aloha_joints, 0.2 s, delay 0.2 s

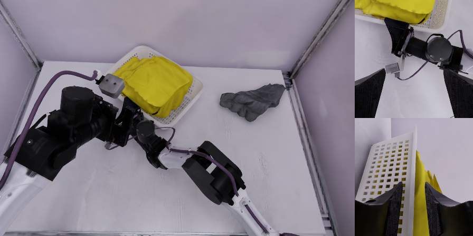R joints 46 147 92 53 6 -90, 502 142 105, 77 64 -3, 2 2 100, 33. L joints -27 76 78 -39 0 0, 333 136 282, 72 -37 -59, -46 -89 0, 88. Camera 12 9 860, 49 -6 -87, -3 -100 5
[-0.479, 1.334, 1.363, -0.674, -0.007, 0.007, 1.00, 0.806, 2.559, 1.605, 0.919, 0.113, -1.571, 0.37]

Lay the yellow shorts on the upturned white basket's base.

[-0.554, 1.546, 1.572, -0.852, -0.025, 0.000, 1.00, 0.795, 2.553, 1.588, 0.932, 0.089, -1.571, 0.00]
